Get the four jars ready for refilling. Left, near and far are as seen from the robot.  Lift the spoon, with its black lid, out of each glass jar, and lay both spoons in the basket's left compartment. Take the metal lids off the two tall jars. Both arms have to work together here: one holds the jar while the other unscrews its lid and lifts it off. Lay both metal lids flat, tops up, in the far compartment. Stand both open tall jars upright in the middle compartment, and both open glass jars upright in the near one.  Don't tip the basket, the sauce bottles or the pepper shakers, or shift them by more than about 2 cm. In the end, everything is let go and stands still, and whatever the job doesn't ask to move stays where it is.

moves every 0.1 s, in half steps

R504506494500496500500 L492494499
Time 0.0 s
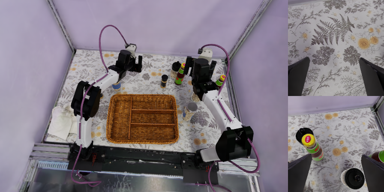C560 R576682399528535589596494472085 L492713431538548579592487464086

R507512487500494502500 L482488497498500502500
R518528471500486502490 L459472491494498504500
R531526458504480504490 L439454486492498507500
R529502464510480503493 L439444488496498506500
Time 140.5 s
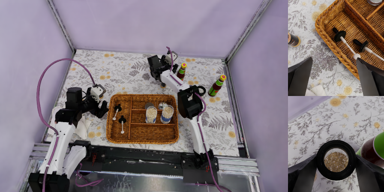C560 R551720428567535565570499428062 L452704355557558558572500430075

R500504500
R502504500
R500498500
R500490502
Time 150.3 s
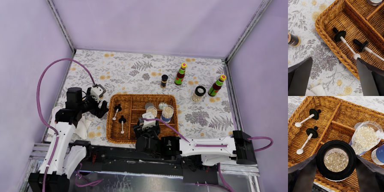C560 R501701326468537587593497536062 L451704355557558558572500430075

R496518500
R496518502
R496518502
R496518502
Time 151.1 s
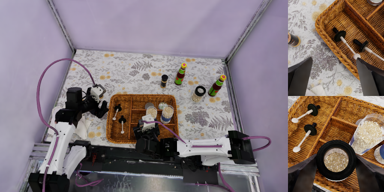C560 R501707326468537587593497536062 L451704355557558558572500430075

R496518502
R496514500
R496512500
R498512500
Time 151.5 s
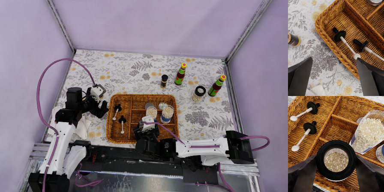C560 R501709326468537587593497536062 L451704355557558558572500430075

R498516502
R498520502
R498520502
R496520502
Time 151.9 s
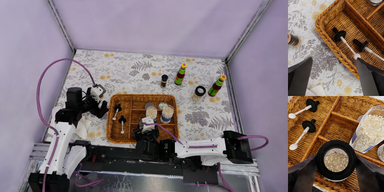C560 R501712326468537587593497536062 L451704355557558558572500430075

R498518502
R496518502
R498518502
R498518502
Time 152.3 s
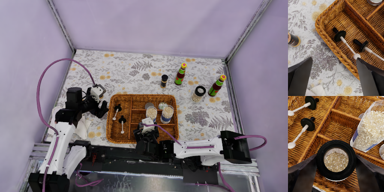C560 R501715326468537587593497536062 L451704355557558558572500430075

R498512502
R496512502
R496512502
R498516502
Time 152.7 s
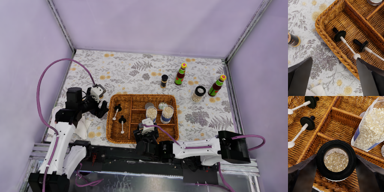C560 R501717326468537587593497536062 L451704355557558558572500430075

R500520502
R500520502
R498522500
R500528500
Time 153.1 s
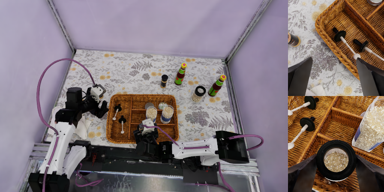C560 R501718327468535588594499534062 L451704355557558558572500430075

R502532498
R504538496
R504544494496496494490
R500500500500500500490
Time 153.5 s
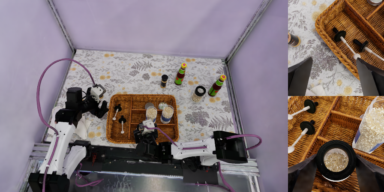C560 R500718327469531590595501533062 L451704355557558558572500430075

R500500500500500500490
hold
hold
R500502498498498498519
